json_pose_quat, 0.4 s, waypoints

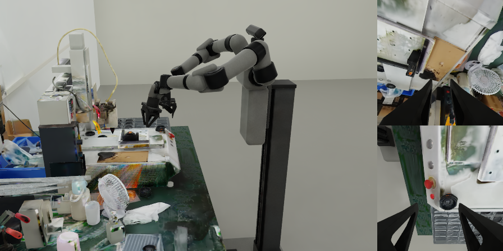R 402 -226 250, 0 0 -100, 100 0 0, 67. L 504 21 297, 29 7 -95, -38 92 -5, 30. Camera 496 1797 933, -10 -93 -34, -99 11 0
{"right": {"position": [0.402, -0.226, 0.250], "rotation": [0.001, -0.708, -0.707, -0.001], "gripper": 0.067}, "left": {"position": [0.504, 0.021, 0.297], "rotation": [0.152, -0.197, 0.969, 0.003], "gripper": 0.030}}

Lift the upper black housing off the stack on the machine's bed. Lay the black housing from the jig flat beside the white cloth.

{"right": {"position": [0.430, -0.247, 0.234], "rotation": [-0.001, -0.708, -0.707, -0.001], "gripper": 0.068}, "left": {"position": [0.576, -0.041, 0.298], "rotation": [0.190, -0.003, 0.982, 0.001], "gripper": 0.029}}
